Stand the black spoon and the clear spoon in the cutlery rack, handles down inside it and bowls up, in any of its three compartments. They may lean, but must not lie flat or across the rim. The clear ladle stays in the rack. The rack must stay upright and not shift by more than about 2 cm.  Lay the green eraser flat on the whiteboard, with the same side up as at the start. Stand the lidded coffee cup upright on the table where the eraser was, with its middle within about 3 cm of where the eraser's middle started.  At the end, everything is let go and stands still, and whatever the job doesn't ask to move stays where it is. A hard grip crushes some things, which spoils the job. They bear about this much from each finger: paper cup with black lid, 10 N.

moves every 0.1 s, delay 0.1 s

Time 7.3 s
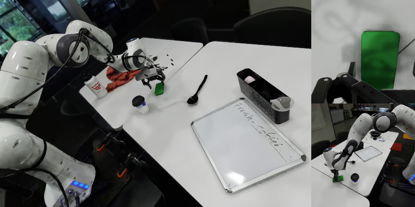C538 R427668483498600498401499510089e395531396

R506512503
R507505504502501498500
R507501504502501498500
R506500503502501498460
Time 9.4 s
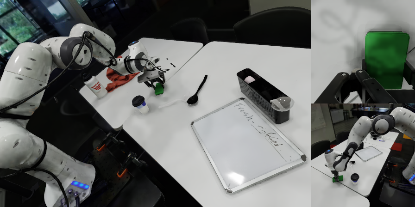C538 R430668485501600501400500510057e395531396

R497436495
R495448492498501502490
R492464490497501503490
R490480489497501503490
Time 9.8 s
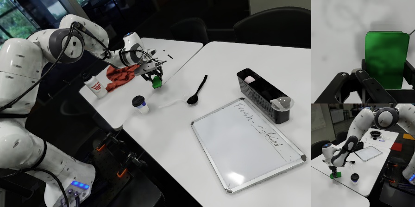C538 R431655486503600502400503509057e394524394

R490490489497501504490
R491493491497502504490
R492492493498502504490
R494490495499501503490
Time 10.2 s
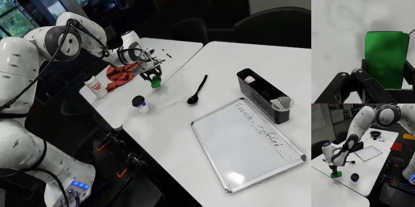C538 R430655484502600500401502510057e394521393

R496491497
R498494497
R498497498
R499501500
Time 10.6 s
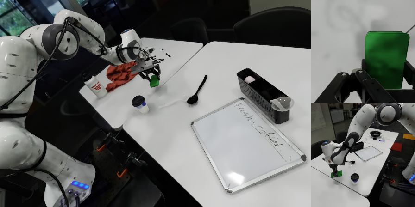C538 R429652483500600500401500511057e394519392

R499502501
R500503501
R501502502
R501502502
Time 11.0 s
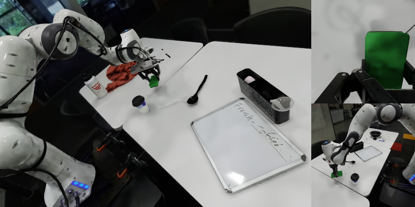C538 R428652483500600500401500511057e394519392

R501502502
R501502502
R501502502
R501501502
R512487488500504500490
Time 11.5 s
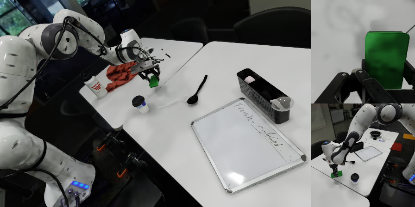C538 R428652483500600500401500510057e394519392

R522472473500508500490
R529468461500509500490
R531468453500509500490
R528473450500508499490
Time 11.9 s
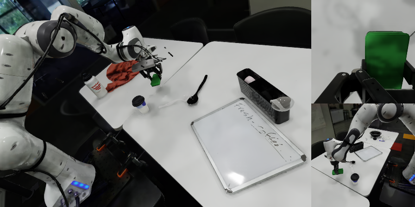C538 R436646476499600500402499518057e396514388

R517481460500506499490
R515485462500506499490
R516488462500506499490
R521488459500507499490
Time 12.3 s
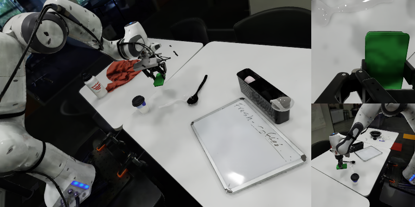C538 R442643466499600500403499523057e398508382

R519489465501506499490
R520489464501506499490
R521490462501506499490
R523490459501506498490
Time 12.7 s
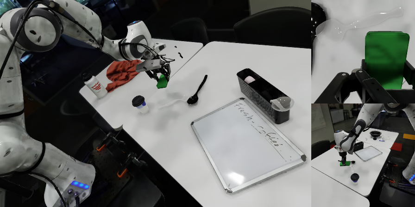C538 R449641455498600500405498530057e399504376

R519491466501505498490
R520492465501505498490
R520493464501506499490
R523493460501507499490
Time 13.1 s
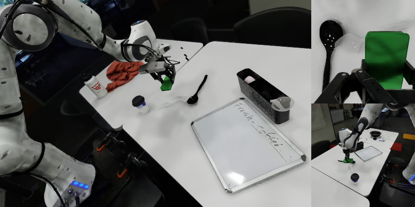C538 R456640445499600500407499536057e401501371

R519493467501505499490
R521494466501505498490
R521494465501506498490
R523495461500507498490
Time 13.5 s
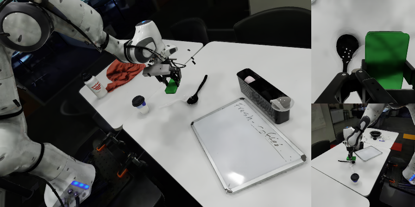C538 R463639435499600500409499541057e403500367

R519495467500506499490
R521496466501506499490
R522496466501506499490
R524497462501506498490
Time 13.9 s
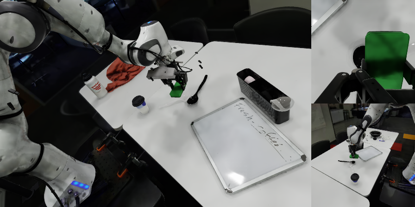C538 R468639426498600500411498546057e404499364

R520497468501505498490
R520498467501505498490
R521498466501506499490
R524499463500507499490
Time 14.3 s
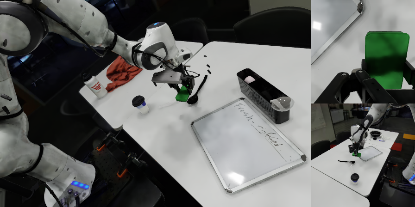C538 R476640415498600501415498552057e406499359

R520498469500505498490
R522500468500505498490
R523502468501506498490
R526504465501507499490
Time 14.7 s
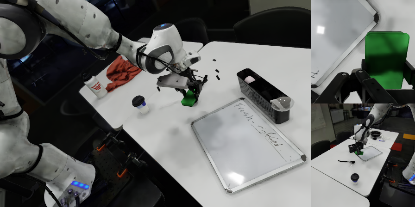C538 R482641405499600500417499556057e408499356

R522504471501505499490
R524508470501505499490
R526511470500506498490
R530515468500507498490
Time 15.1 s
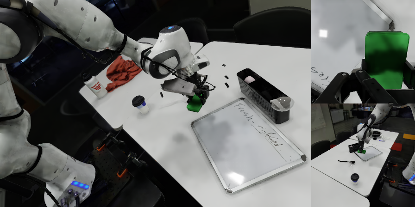C538 R488642394498600501422498562057e411499352

R526513475500505498490
R527518476501505498490
R528522476501506499490
R529525475501506499490
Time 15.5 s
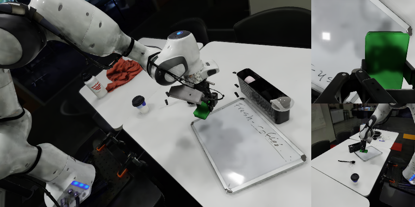C538 R493645385498600501425498567057e414503350

R528532476500506498490
R526535480500505498490
R522535485500504498490
R517527493500503498490
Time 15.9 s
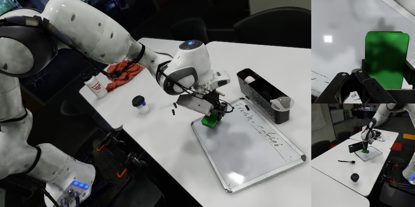C538 R498654377498600501429498571057e418508348

R514523498
R512520501
R511518501
R510517501
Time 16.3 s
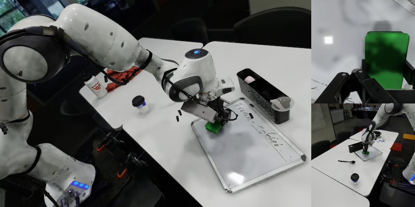C538 R499660376498600501430498571057e421513348

R510516500
R509515500
R509514500
R509513500
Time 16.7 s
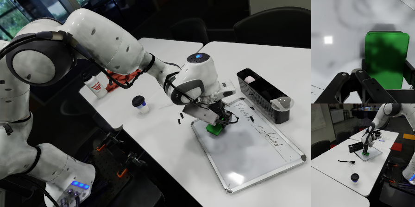C538 R499663376498600501430498572057e423515348

R509512500
R509509500
R509506499
R509504499500500498524
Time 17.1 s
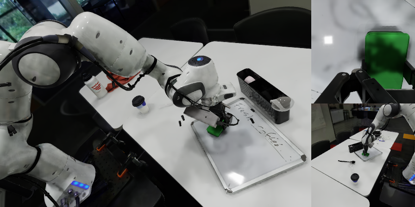C538 R499666376498600501430498572057e423517349

R509503499500500498524
R508503500500500498523
R508503500500500498513
R506503499
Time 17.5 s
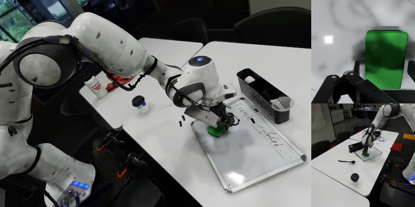C538 R500666376499600502430498572079e424518349

R504503499
R502502500
hold
hold
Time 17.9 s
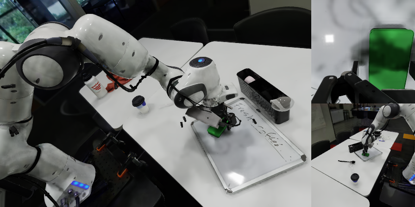C538 R502667376500600502430499572081e424519349

hold
hold
hold
hold
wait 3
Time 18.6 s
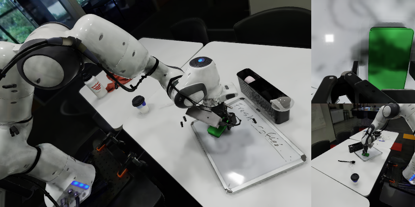C538 R502667376500600502430499572081e424518349

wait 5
R499485500
R499471500
R497459511500499500500
R491451521501498500500
R484455532501497501465
R480462539502497501465
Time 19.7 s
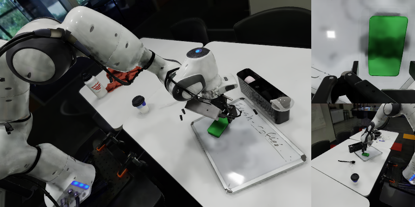C538 R504656381504600502428501570077e421513350

R478470542502497501469
R480481529501499502479
R481487529501499502489
R482491531502499502500
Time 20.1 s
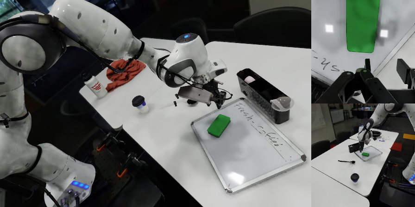C538 R501649392505600504426501567046e417509353

R482492539502498501500
R485493530
R487494534502499500500
R489496537502498500500
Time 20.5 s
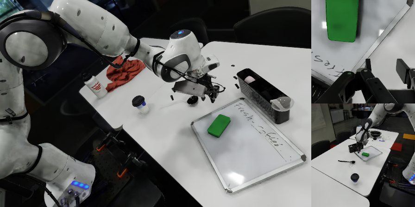C538 R497648403505600506423500564046e415508357

R490497543502498499500
R494498534
R495502537502499499500
R496506539502498499500
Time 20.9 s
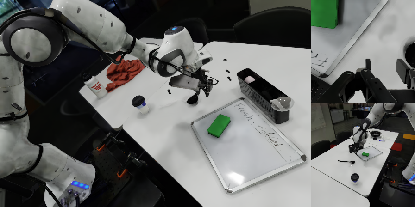C538 R494646414505600507421500562046e414508361

R496509544503498499500
R495513549503497498500
R495515551503497498500
R497515544502498498500
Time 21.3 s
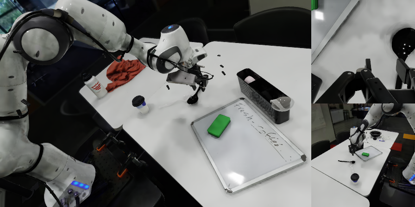C538 R491648427506599510419499558046e413511365

R498518543502498498500
R500519539502498498500
R502517531502499498500
R503517528502499498500
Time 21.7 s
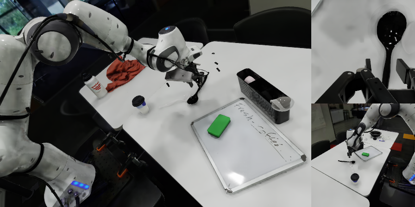C538 R488651437507599511417499556046e413516370

R503516524
R503515522502499499500
R503513519
R504513515
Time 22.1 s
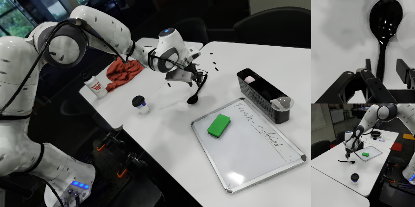C538 R487656443508599513416500554046e414520373

R504513512502500499500
R504513510
R504513510
R503512510
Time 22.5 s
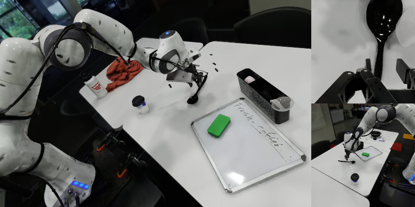C538 R487658445508599513415500553046e414523375

R503512510501500499500
R503509509
R503507507
R504505506
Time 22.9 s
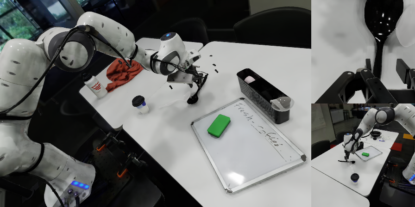C538 R487660447508599514415500553046e414525375

R504503504
R504503504
R504503504
R503503503
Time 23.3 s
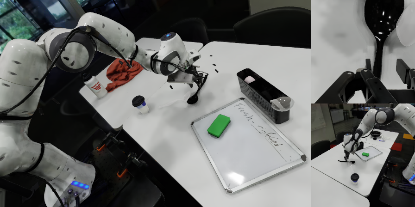C538 R488661447509599514415500553046e415526376

R502503502
R501502501
hold
hold
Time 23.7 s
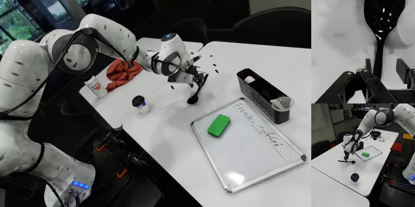C538 R488662448509599514415500553046e415527375

hold
hold
hold
hold
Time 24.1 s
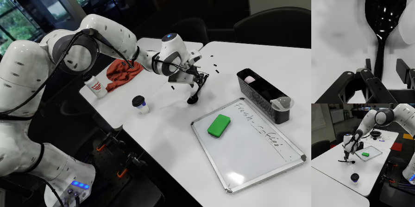C538 R488662448509599514416500554046e416528375

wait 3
R498510497
R497522495
R497527495
R498529496
R501520497
R504511499
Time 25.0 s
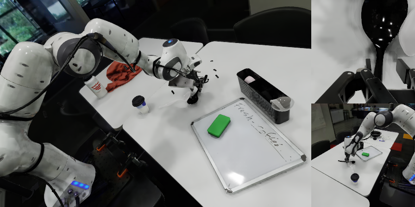C538 R486669447508599514416499554046e416531376

R506504500
R506501500
R505500500500500499460
R504501499500500499460
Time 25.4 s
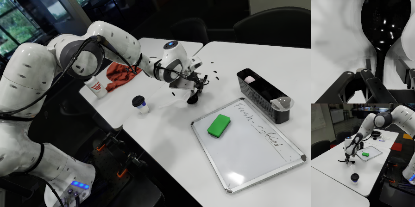C538 R487670447508599515416499554042e417532376

R504502499500500499460
R503502499500500499468
R502502499500500499478
R501501499500500499487
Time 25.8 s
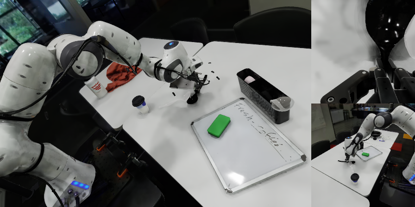C538 R487670447509598515416499554013e417533376

R500501499500500500487
R500501499499500500487
hold
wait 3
R501499498
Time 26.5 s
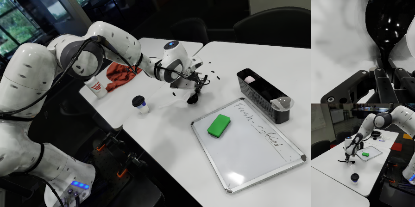C538 R488670447510598515416500554013e417533376

R504496496
R507491495
R509485494
R511473493
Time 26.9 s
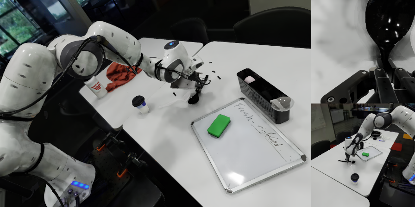C538 R489670446510598514416501554013e417532376

R512463491
R512448489
R510437488
R503448491
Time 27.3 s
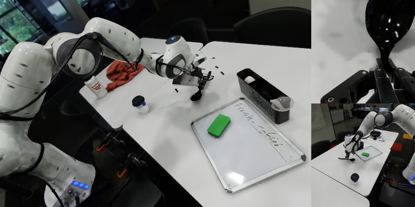C538 R495662444512598514416502555013e417530374

R494463493501499503490
R487480495501499504490
R484491496501499504490
R485493497501499504490
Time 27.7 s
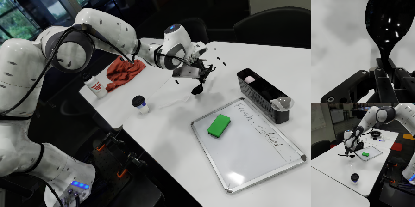C538 R498653443513598514416503555013e416524372

R487492497501499504490
R490490498501499503490
R494490498
R496493498
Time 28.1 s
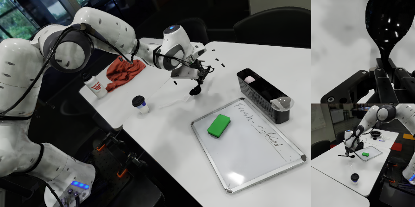C538 R495652442510598514416501554013e416522371

R498497499
hold
R500503501
R501503501
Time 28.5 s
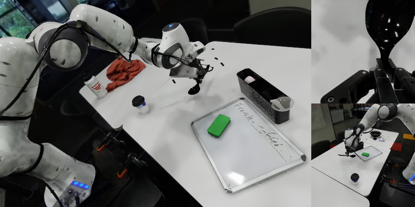C538 R494651442509599514416500554013e416520370

R502503502
R502502502
R502502502
R502502502
R502502502
R502502502
R504492500496493499490
R505482498491486498490
R508473495487481497490
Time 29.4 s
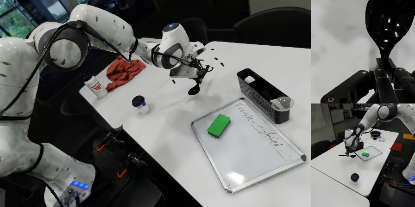C538 R494651442508599514414500551013e415520370

R511466491484478496490
R513464486482477495490
R515464482481476494490
R517465479481476494490
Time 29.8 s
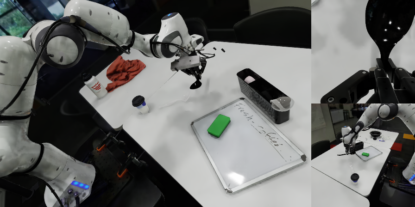C538 R496643441508600503405506531013e414518371

R517467478481476494490
R518468477481476494490
R519468477481476494490
R520468477481476494490
